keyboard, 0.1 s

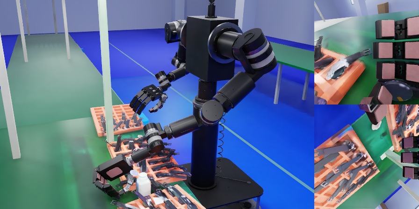R -76 782 2017, 13 64 -75, -96 -12 -26, 80, tips -30 90 162, -5 172 196, -9 197 172, -7 217 144. L -199 913 1249, -4 100 -1, 81 3 59, 10, tips -19 -100 155, -33 -109 131, -40 -126 105, -39 -144 79. Camera 945, 0 34 94, 100 0 0

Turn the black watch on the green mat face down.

R> x1 L> a1 x1
